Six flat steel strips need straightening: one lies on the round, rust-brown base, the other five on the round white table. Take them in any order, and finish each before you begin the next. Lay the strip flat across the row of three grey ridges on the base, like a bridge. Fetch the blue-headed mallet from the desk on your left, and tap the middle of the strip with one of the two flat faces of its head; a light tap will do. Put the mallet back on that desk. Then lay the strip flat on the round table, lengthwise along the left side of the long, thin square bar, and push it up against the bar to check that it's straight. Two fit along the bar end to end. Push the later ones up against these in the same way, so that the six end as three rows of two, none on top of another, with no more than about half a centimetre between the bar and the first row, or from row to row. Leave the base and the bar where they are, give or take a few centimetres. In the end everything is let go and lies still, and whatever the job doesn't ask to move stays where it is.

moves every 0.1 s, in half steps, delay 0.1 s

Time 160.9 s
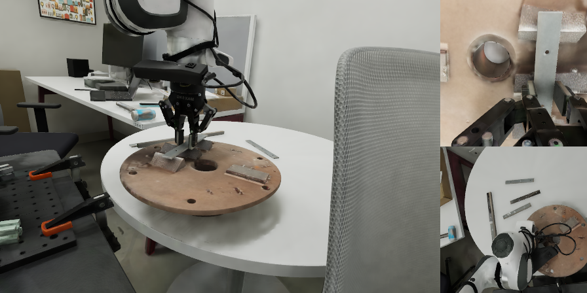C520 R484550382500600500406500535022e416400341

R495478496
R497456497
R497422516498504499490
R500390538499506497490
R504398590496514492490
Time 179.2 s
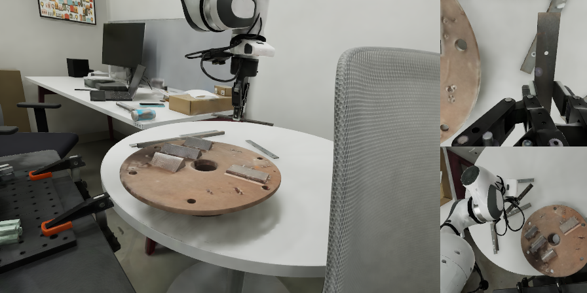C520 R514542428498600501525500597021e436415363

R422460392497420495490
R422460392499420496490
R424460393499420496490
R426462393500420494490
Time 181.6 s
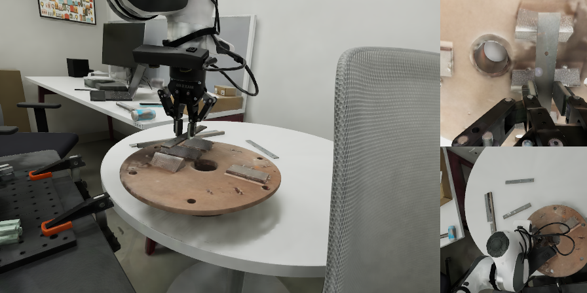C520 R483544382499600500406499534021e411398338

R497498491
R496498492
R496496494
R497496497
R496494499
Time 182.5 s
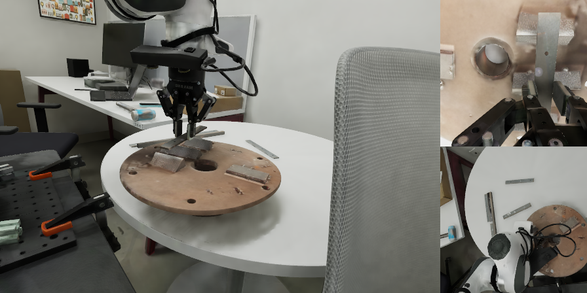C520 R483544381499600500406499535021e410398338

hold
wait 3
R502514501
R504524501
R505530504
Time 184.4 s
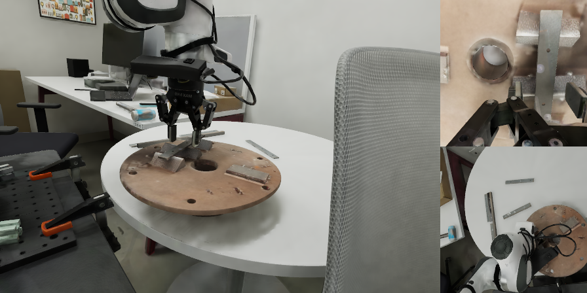C520 R483548381500600500406500534048e414399340

hold
hold
hold
R498472499
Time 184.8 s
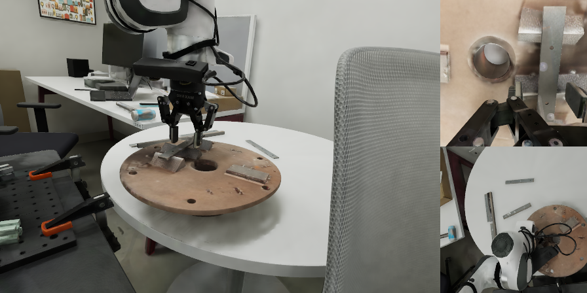C520 R483549381500600500406500535048e415400341

R496448501
R485416518501496498500
R473390535501490498500
R448408582503480497500
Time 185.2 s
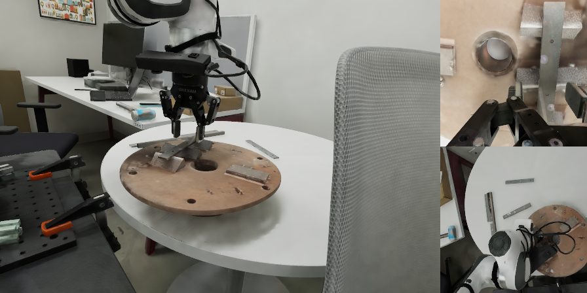C520 R484544383500600500406500534048e412399339

R424436620504474495500
R406474650506468494500
R399502664506464496500
R403514672508464496500
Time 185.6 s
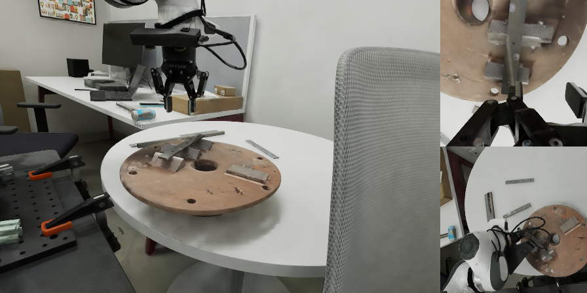C520 R475535401504600503402504521048e404398338

R412522677508464494500
R417528679508464494500
R421532680508462494500
R422534683508462494500
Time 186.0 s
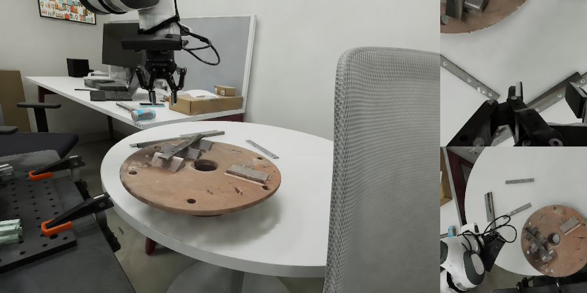C520 R460536428507599508400507502048e407399346

R424532683506462496500
R425532688506462496500
R424532690506462494500
R424532692508462494500
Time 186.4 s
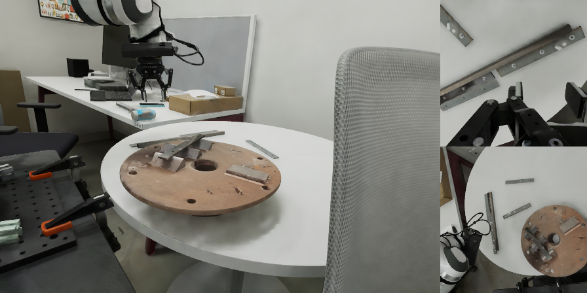C520 R447540454509599514402512482048e413404359

R423534694508464494500
R423534694508462494500
R424534696506462494500
R427534695507462492500
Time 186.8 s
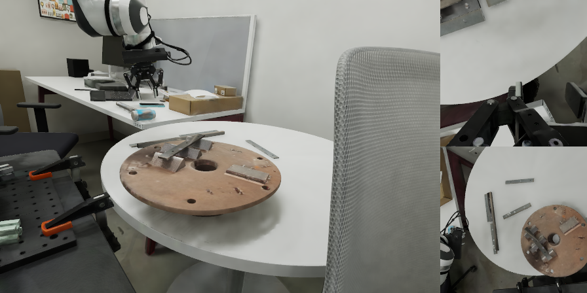C520 R436542478509598520407516466048e416412372

R427534695505462491500
R429532695503462491500
R429532695503460491500
R437530683503462491500
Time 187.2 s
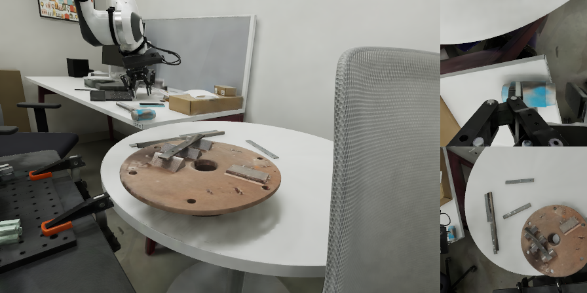C520 R421546508509596527417522449048e416427390

R444528669503464491500
R461524635503470492500
R473520605502476494500
R490512568501484496500
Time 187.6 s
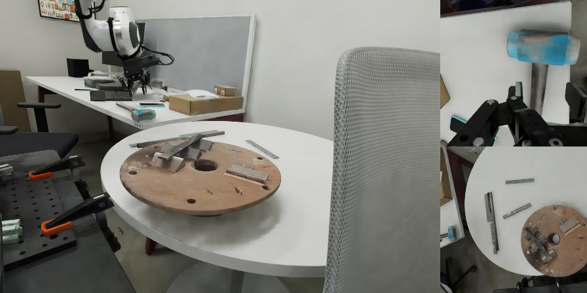C520 R411549528508595530426526438048e413441401

R501506540499490497500
R506500521499492497500
R504496512498492499500
R502494507496492499500
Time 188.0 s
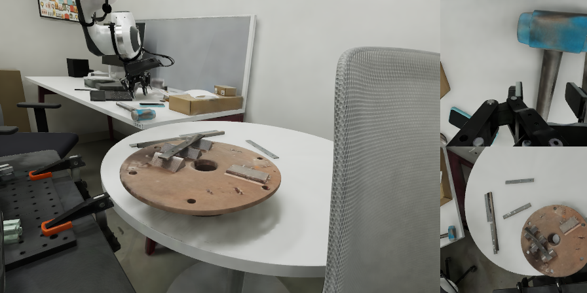C520 R410552536508594532428528436048e411450405

R501494503496492499500
R499496502498494499500
hold
hold
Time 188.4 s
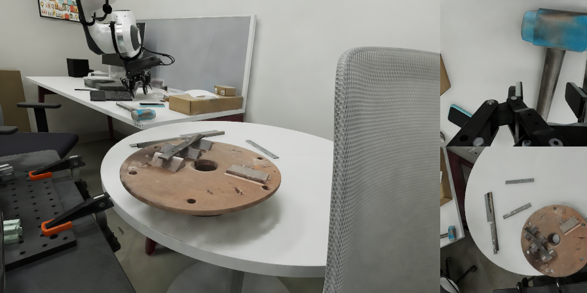C520 R410551537508595531430528434048e411450405

hold
hold
hold
hold
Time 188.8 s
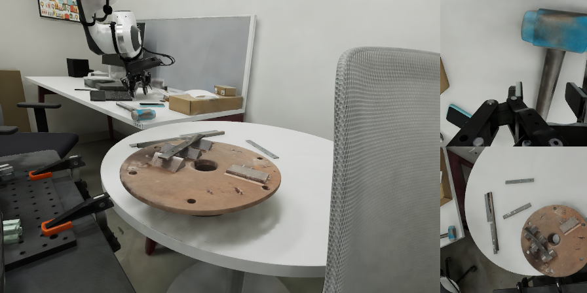C520 R410551537508595531431528433048e412451405

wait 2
R492520506500504500500
R484540511500508500500
R477564518500510500500
R476576522500512500500
R480574523501512498500
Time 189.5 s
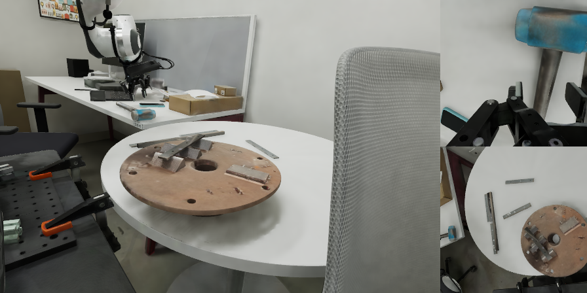C520 R408556537507595530430526434048e411454406

R488564523503512497500
R495550522503510497500
R499536521504510495500
R502520520506508496500
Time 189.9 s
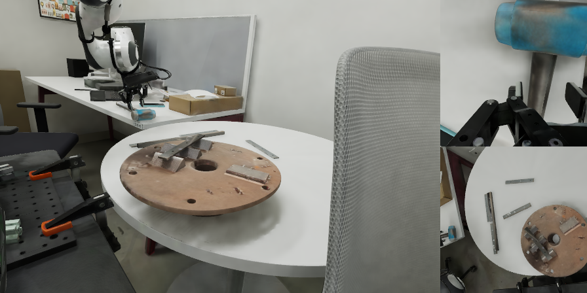C520 R406566538507596529428525435048e409462409

R503516516506508496500
R502514513505506497500
R500516513505506497500
R500512513506506496500
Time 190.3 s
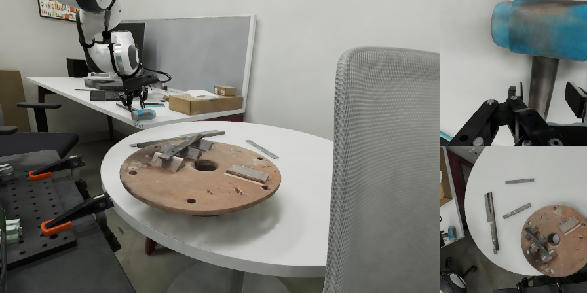C520 R406569539507596529428525436048e408465410

R500514513506506496500
R498514512506504496500
R498512512506504496500
R500510513506504496500
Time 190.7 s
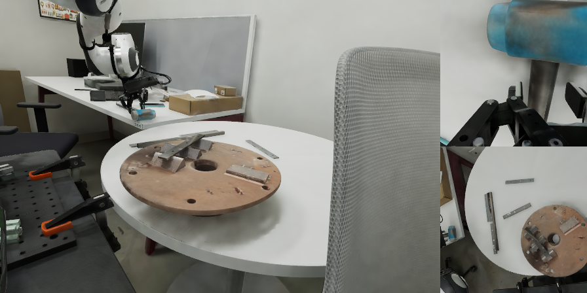C520 R406572538507596528427524436048e408467410

R500506513506504496500
R500502513506504496500
R500500513506504496500
R500500513506504496500
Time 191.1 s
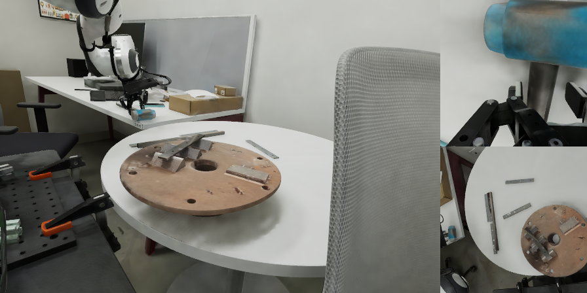C520 R406573539507596528427525436048e408468410

R499500510505504497460
R500502506503504499460
R501502504503502499460
R504500501501502498465
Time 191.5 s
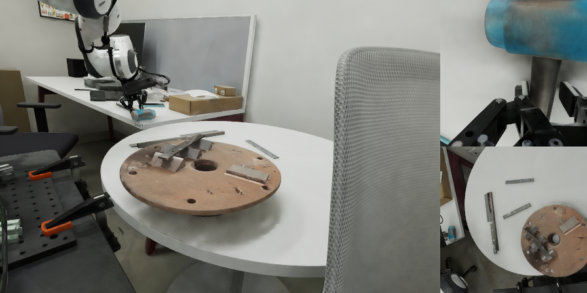C520 R406573540509595530427527437031e407469410

R501502498500500500474
R501502498500500500474
R501502498500500500474
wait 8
R502478494
R505456491
R513406481499500502490
R521356469497502503490
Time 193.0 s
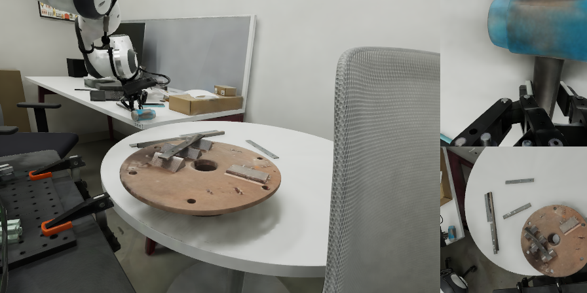C520 R406572540510595531427528438027e407467410

R535320444492504510490
R544298420489506515490
R554314377479508527490
R559340342472508533490
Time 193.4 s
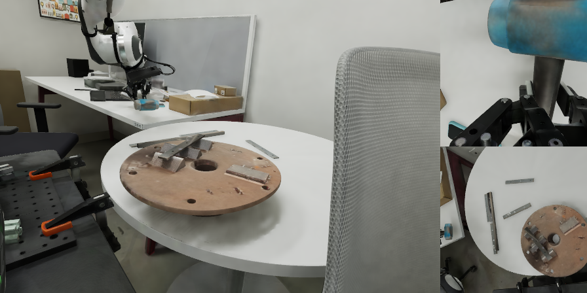C520 R412557537507595529422524441027e412455406

R565372311468508540490
R568394295466508546490
R566408288467508548490
R562410289468510551490
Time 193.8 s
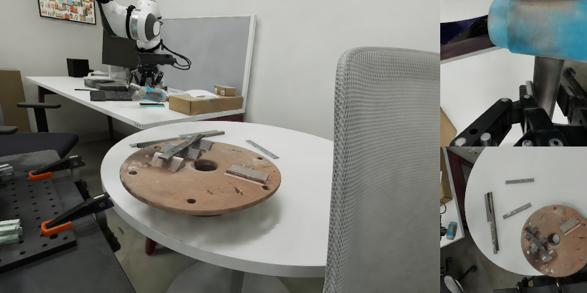C520 R426544515490598515414499448027e425437394

R556412293472510552490
R552410300476510553490
R548412305479510556490
R547414309481510557490
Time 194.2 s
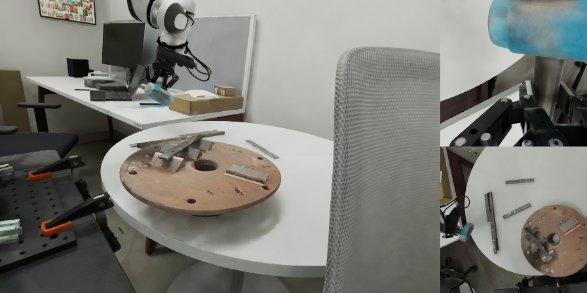C520 R440539486466594502413469461027e436427379

R547416313483510558490
R547416320485512558490
R545418325489512559490
R546420330492514563490
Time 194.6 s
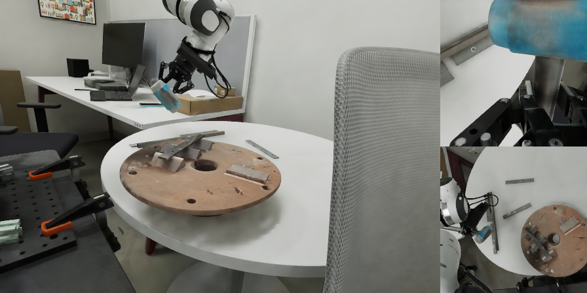C520 R452536461445583496420446474027e444424368

R549424333496514564490
R552426338498516565490
R556432346501516566490
R559434355503518568490
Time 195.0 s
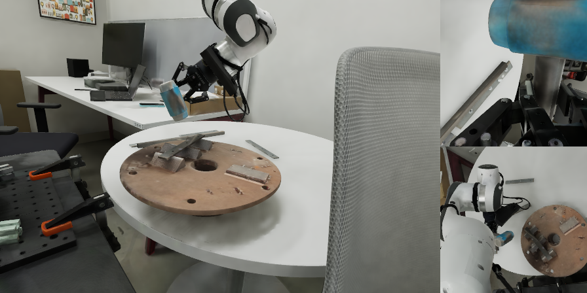C520 R465533428422563496438422491027e453426355

R556434377506516565490
R556434396510516560490
R542434432511510548490
R530432460515506539490
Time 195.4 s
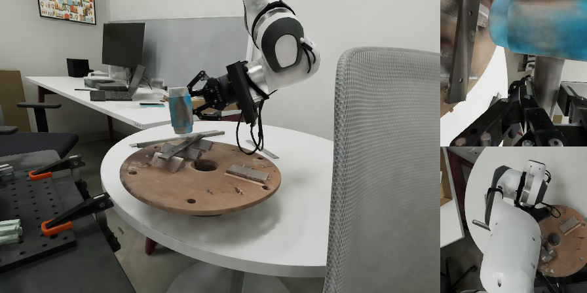C520 R475533404409541502459409502027e462433346

R515428492516502527490
R504426514516498520490
R497424522516498514490
R492422523516496514490
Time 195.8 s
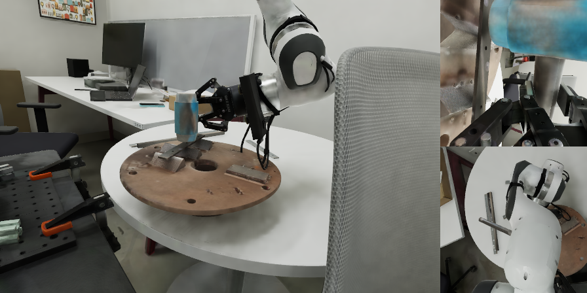C520 R479534398406532505468405504027e467439343

R492424523517498512490
R491424520515498513490
R493434515513496511490
R492452504510496508490
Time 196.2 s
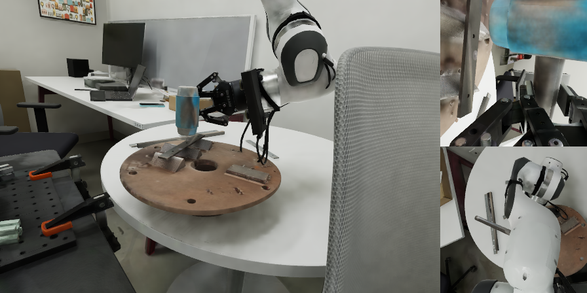C520 R479530401405529507471404500027e467439343

R492470497505498504490
R492486493
R494496494
R494502494
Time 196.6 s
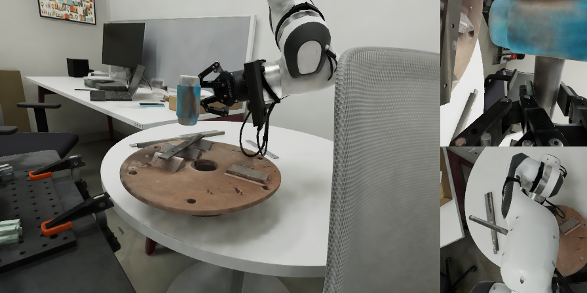C520 R479524402404527506473404496027e466439343

R494504494
R494504494
R497502495
hold
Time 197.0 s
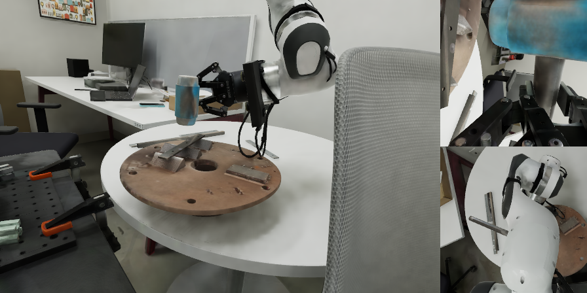C520 R478525401404526506474404496027e466438343

hold
hold
R501504504
R501504504
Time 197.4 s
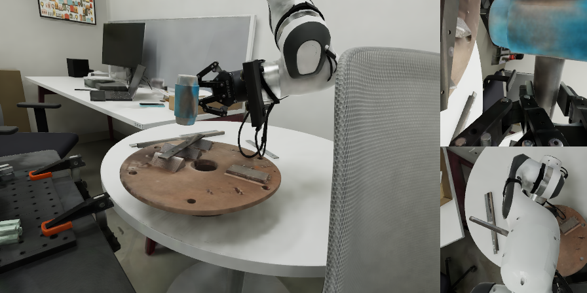C520 R478524400404526506473404497027e466438343

R501504504
R499504502
hold
hold
